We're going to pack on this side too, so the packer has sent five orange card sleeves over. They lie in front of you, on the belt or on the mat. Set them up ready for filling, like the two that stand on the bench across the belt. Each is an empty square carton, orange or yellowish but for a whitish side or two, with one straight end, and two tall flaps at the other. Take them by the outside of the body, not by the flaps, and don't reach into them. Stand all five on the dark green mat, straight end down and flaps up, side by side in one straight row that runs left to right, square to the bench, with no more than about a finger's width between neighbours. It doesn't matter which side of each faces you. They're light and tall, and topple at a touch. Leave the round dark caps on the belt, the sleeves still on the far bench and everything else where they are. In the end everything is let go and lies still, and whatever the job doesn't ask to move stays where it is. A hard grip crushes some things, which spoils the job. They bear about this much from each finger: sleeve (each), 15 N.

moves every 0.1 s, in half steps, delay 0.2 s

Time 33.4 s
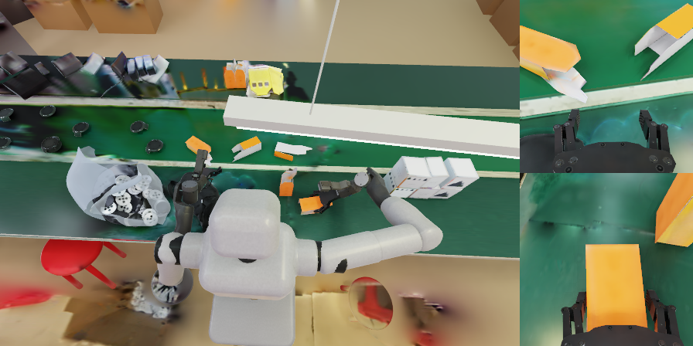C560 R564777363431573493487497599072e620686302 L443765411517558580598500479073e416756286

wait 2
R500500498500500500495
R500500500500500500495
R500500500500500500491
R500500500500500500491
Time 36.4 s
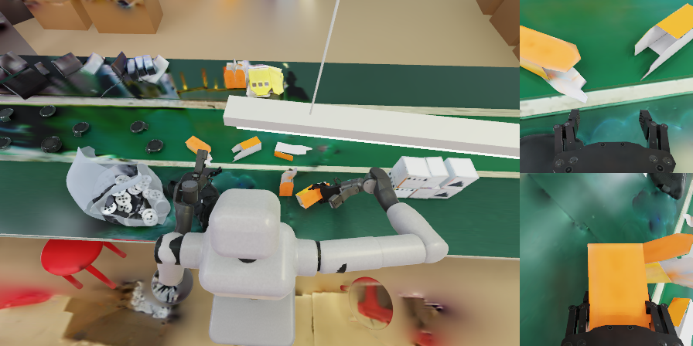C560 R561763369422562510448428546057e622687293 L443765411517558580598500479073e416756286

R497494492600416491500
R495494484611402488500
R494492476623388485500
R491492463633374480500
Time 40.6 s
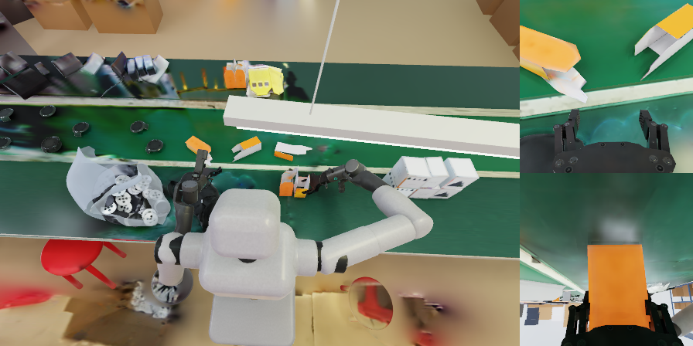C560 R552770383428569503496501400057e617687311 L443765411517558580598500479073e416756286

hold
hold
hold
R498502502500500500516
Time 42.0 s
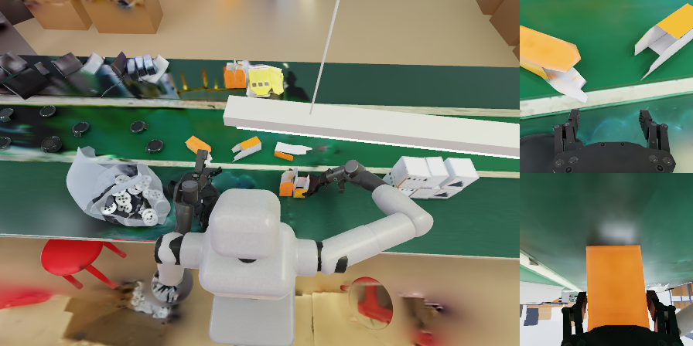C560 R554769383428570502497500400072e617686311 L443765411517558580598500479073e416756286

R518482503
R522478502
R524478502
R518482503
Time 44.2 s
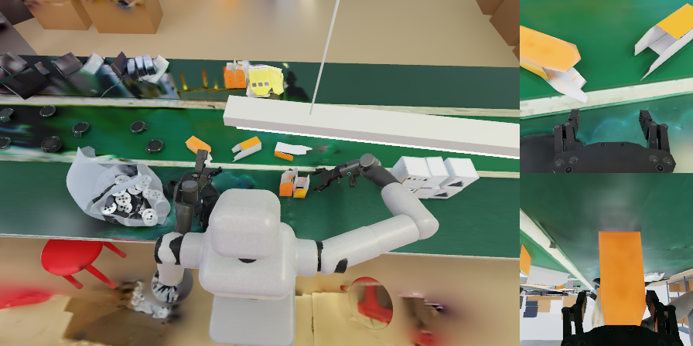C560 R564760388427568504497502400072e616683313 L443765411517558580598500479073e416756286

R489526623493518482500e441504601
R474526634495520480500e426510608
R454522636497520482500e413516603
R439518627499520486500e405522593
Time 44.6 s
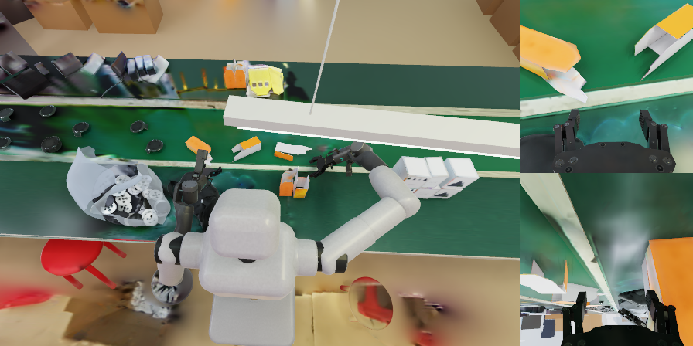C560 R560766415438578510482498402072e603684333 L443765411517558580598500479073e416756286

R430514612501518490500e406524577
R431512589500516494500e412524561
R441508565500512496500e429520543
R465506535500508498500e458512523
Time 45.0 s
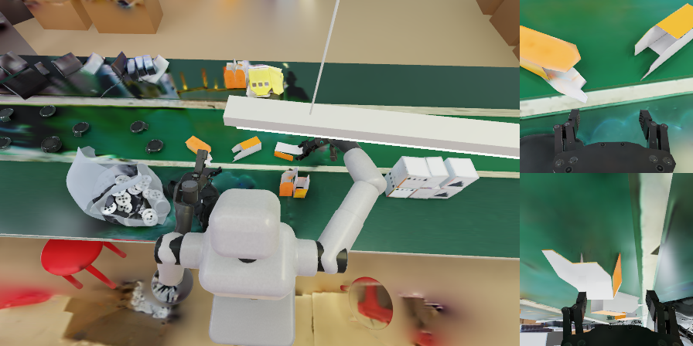C560 R546767435444581516471500404072e589687346 L443765411517558580598500479073e416756286

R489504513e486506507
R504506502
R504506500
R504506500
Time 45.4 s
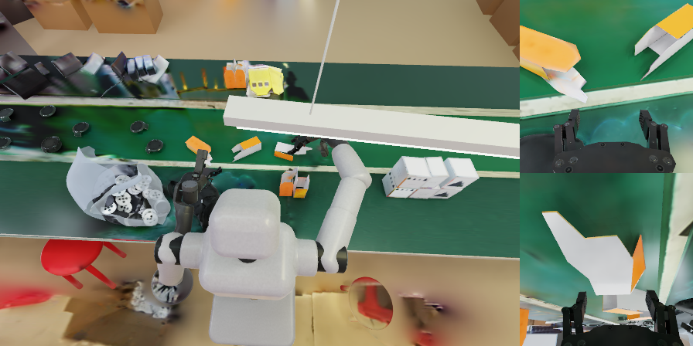C560 R542767440445581518468500405072e581689350 L443765411517558580598500479073e416756286

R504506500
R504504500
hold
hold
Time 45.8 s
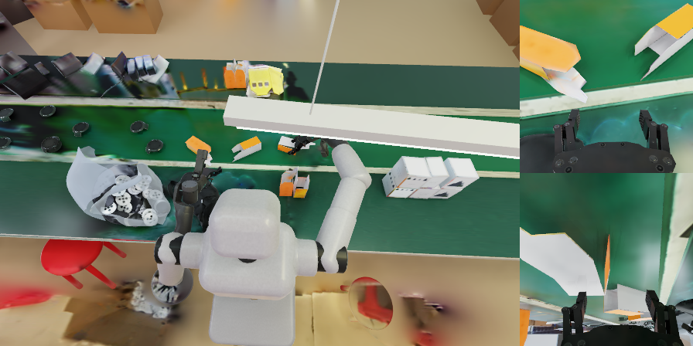C560 R542768440445582518468500405072e581689350 L443765411517558580598500479073e416756286

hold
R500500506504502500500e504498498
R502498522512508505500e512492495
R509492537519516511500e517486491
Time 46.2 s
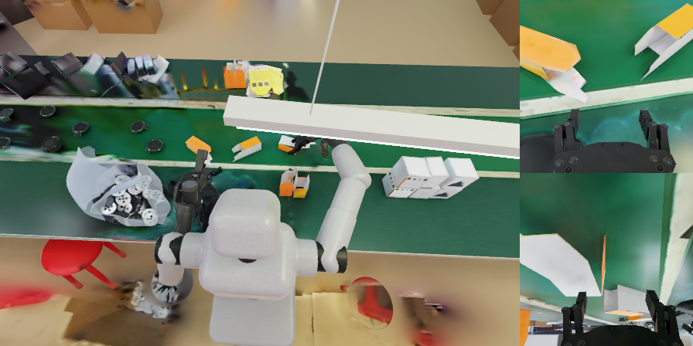C560 R542768441445581521466502406072e582688350 L443765411517558580598500479073e416756286

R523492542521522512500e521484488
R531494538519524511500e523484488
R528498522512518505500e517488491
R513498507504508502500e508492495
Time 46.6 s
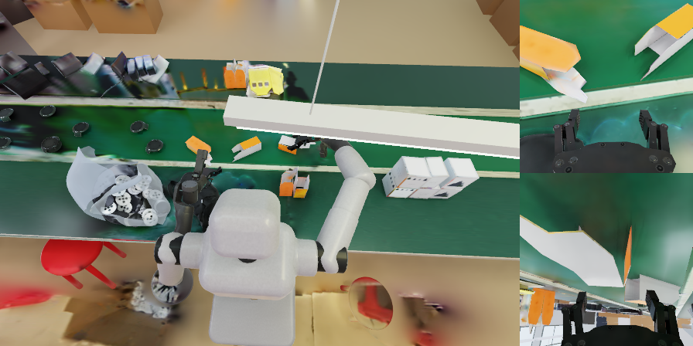C560 R545767449443572539453511412072e584687349 L443765411517558580598500479073e416756286

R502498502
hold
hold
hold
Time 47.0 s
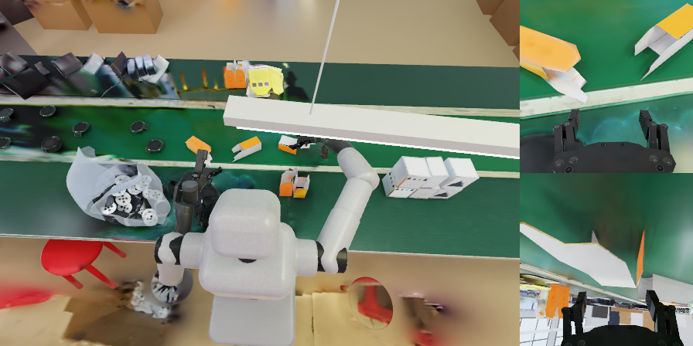C560 R546767450444571543450512414072e586686348 L443765411517558580598500479073e416756286

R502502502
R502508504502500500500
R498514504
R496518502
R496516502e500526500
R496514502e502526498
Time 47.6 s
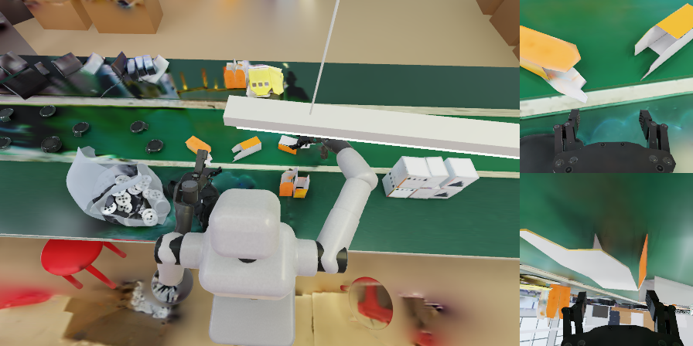C560 R546769450444571543450513414072e585688348 L443765411517558580598500479073e416756286

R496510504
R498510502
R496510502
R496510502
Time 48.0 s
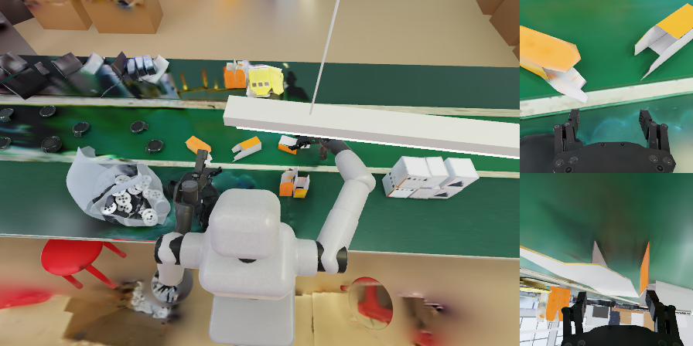C560 R546771451444571543450513414072e585691349 L443765411517558580598500479073e416756286

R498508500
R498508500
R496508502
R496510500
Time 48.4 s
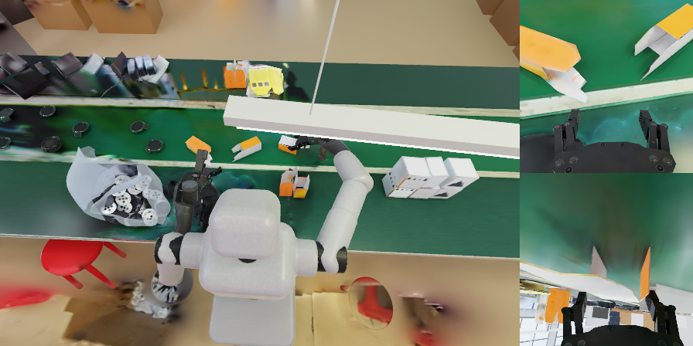C560 R545773452444571543450513414072e584693349 L443765411517558580598500479073e416756286

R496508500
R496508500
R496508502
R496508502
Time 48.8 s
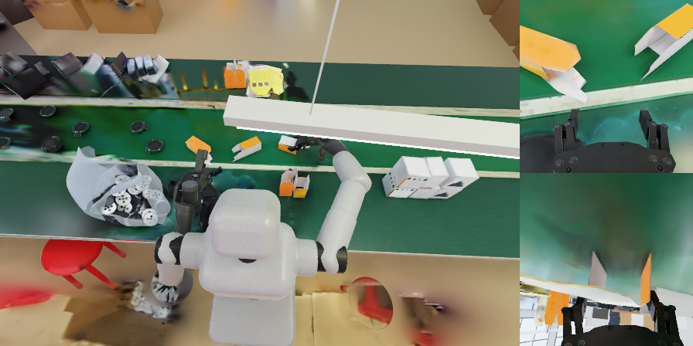C560 R545774452444571543450513414072e583694349 L443765411517558580598500479073e416756286

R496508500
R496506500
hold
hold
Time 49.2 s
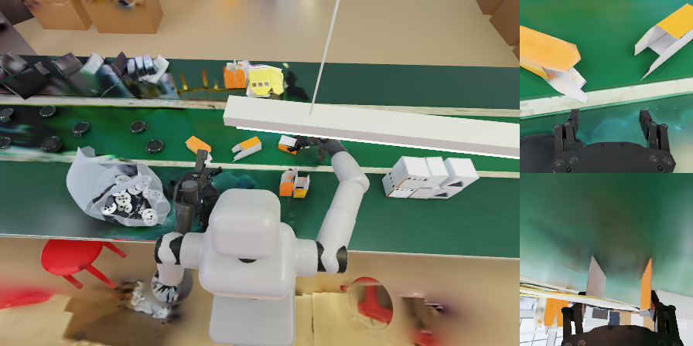C560 R544776452444571543450513414072e582695350 L443765411517558580598500479073e416756286

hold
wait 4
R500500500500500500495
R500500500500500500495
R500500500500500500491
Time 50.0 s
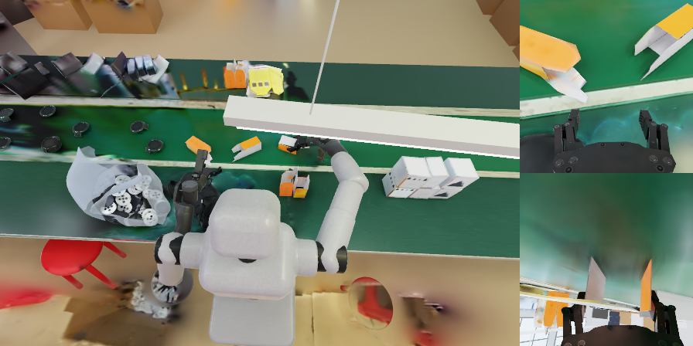C560 R544776452444571543450513414071e581695350 L443765411517558580598500479073e416756286

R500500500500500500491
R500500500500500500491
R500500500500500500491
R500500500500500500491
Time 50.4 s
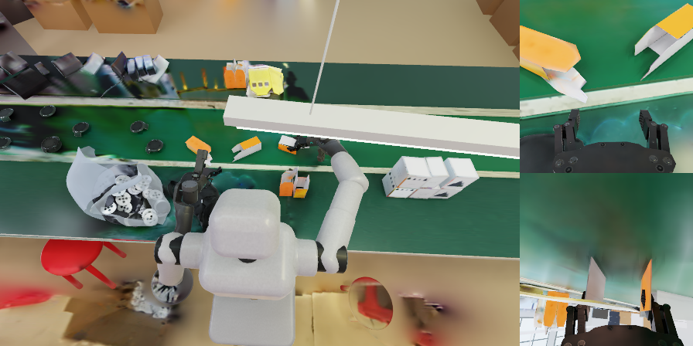C560 R544776452444571543450513414060e581695350 L443765411517558580598500479073e416756286

R500500500500500500495
R500500500500500500495
R502488500498502500495
R502476500496506498506
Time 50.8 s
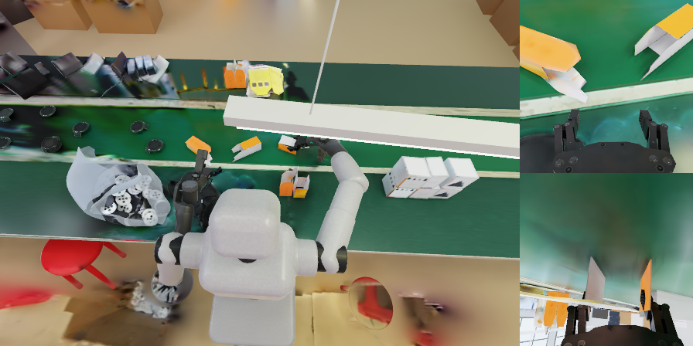C560 R544776452444571543450513414060e582694350 L443765411517558580598500479073e416756286

R504466502496508498500
R502470502496506498500
R508474499492510497500
R512474499490514495500
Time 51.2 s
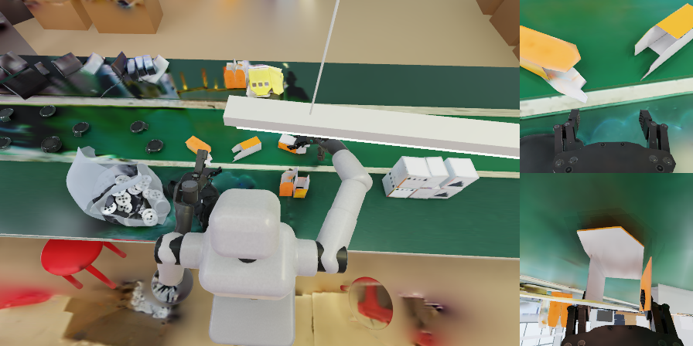C560 R544771452446573543447510416060e583690349 L443765411517558580598500479073e416756286

R514468501490514495500
R512472499492512497500
R514474501492512497500
R518476499490514497500
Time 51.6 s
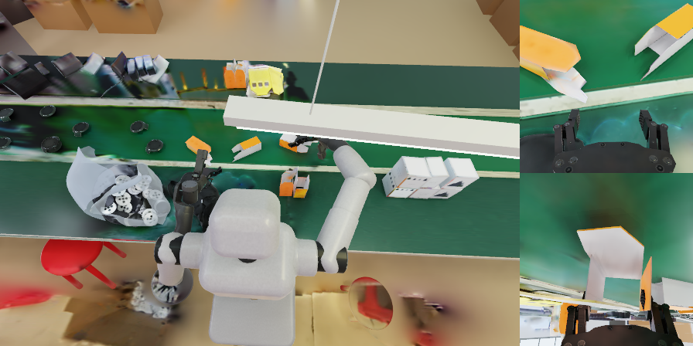C560 R546767451453578542439505421060e584685349 L443765411517558580598500479073e416756286

R518472499492512497500
R514474499494510496500
R520476499494510496500
R522476496492510497500
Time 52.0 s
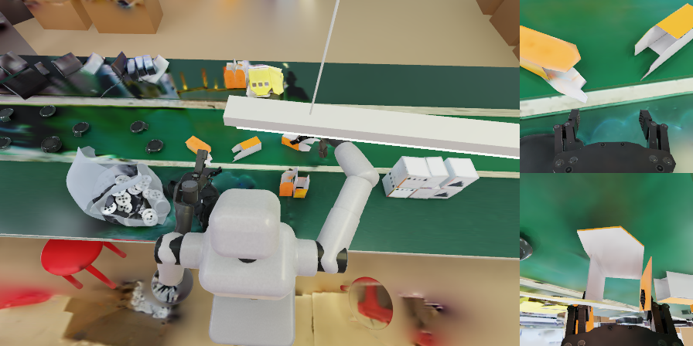C560 R549762451458581540432501426060e585681349 L443765411517558580598500479073e416756286

R524476496492512497500
R520478499494510496500
R520478499494508496500
R524478496494510496500
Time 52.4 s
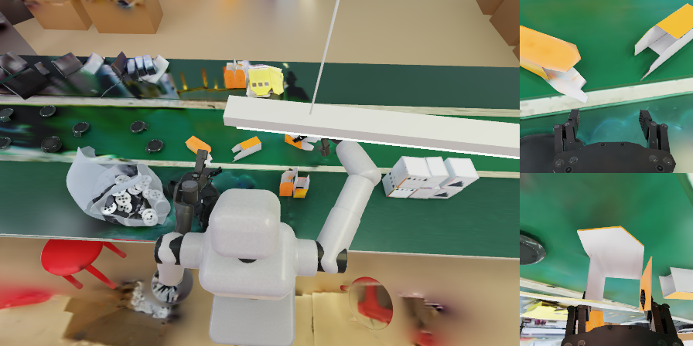C560 R553758450462585538427498432060e585678348 L443765411517558580598500479073e416756286

R524476498494510496500
R522480498494508496500
R512488501485540513500
R504494502474570528500
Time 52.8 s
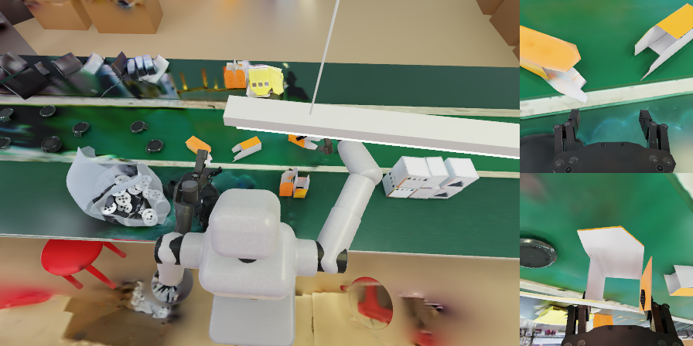C560 R557754449467587536423496437060e585677348 L443765411517558580598500479073e416756286

R502498498470578532500
R502498500470580532500
R500498500470580534500
R502500498469584536500
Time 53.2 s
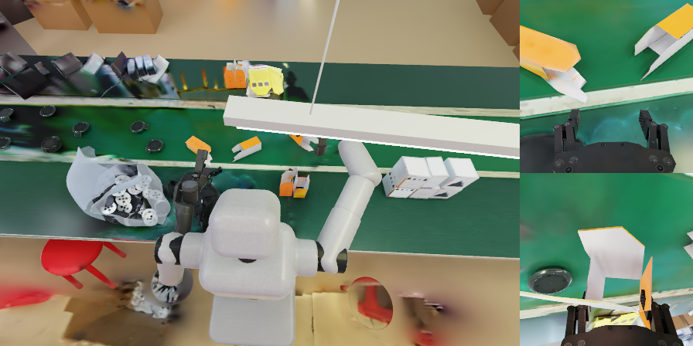C560 R557753449468587537406467495060e586681348 L443765411517558580598500479073e416756286

R504502496465592537500
R505504492461596539500
R503506488457598541500
R501506488461590539500
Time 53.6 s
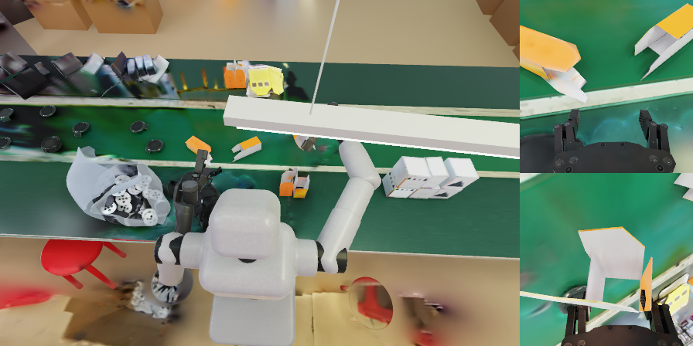C560 R557753450468587538426452547060e587684348 L443765411517558580598500479073e416756286

R500502494481546519500
R502500498496508504500
hold
hold
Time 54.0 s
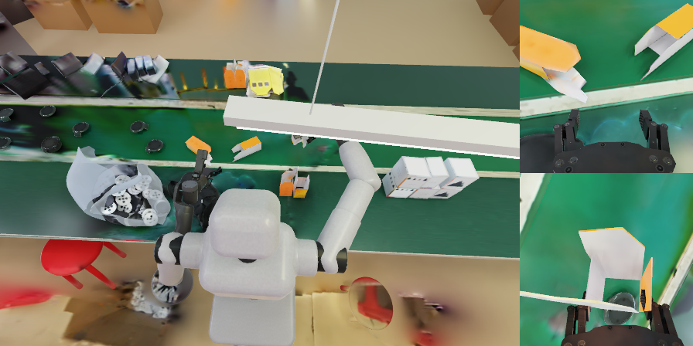C560 R557753449468587536459453578060e587686347 L443765411517558580598500479073e416756286

hold
hold
R505502490496500502500e508498495
R519508464490500507500e521496486
R545514432481500509500e542492471
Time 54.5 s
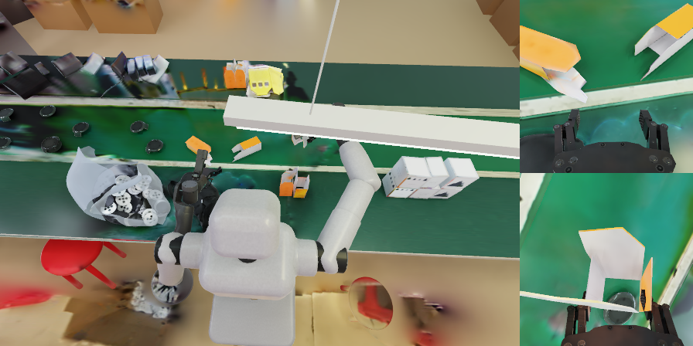C560 R558754447466588534460454579060e590685345 L443765411517558580598500479073e416756286

R561516403473500514500e553488460
R562516387471500520500e560486449
R561514375470502524500e562486441
R555508376472502524500e558490440
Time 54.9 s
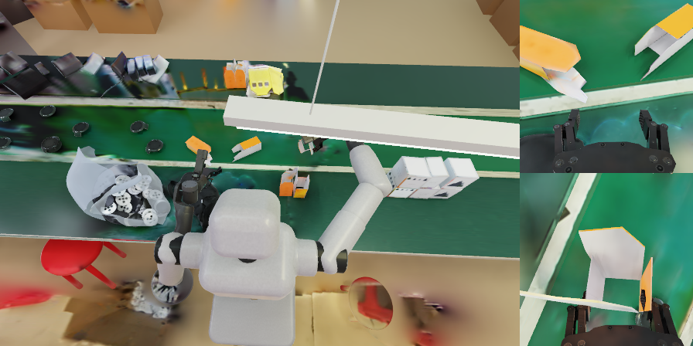C560 R566757430456588519464463586060e597684339 L443765411517558580598500479073e416756286

R544502388478502524500e550492444
R529498412484502521500e537494455
R518500446489500513500e520498472
R508500479496500504500e507500491
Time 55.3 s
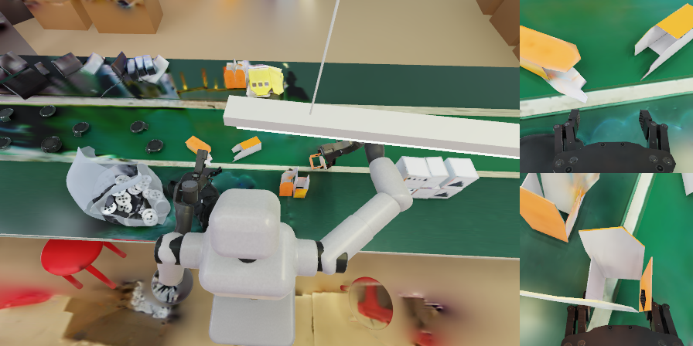C560 R575757407440580505471473592060e607683329 L443765411517558580598500479073e416756286

R502500496
hold
hold
R504498502
